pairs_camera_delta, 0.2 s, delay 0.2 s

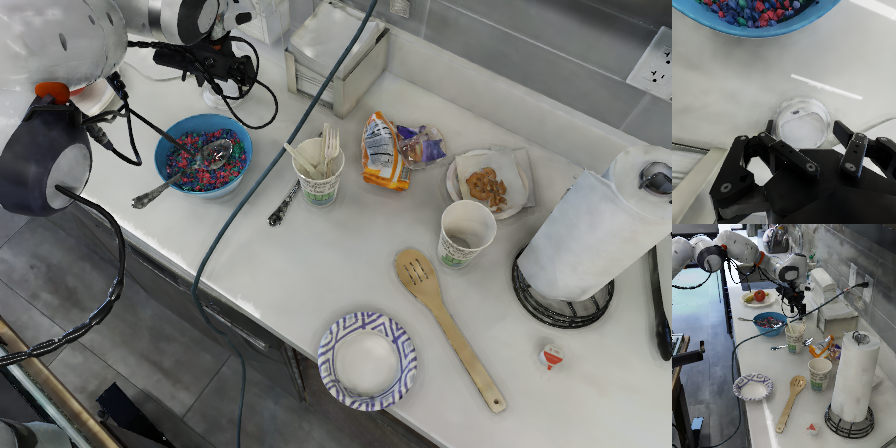R -232 -274 1096, -1 48 88, -95 -28 14, 88. Camera 862, 0 -46 -89

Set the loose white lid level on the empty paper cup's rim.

position x=+3 y=-7 z=+9 rotation rx=+0.9 ry=+0.8 rz=-0.4 grip=-12
